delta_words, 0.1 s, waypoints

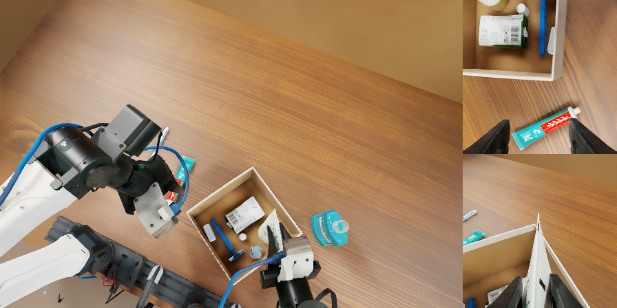R 88 601 26, -18 34 92, 98 0 19, 20. L -122 610 94, 42 89 -15, -75 25 -61, 44. Camera 778, 0 96 29, 100 0 0

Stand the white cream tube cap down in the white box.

R right 1 away 1 tipnear 1 open 35 L right 1 tipnear 1 open 1
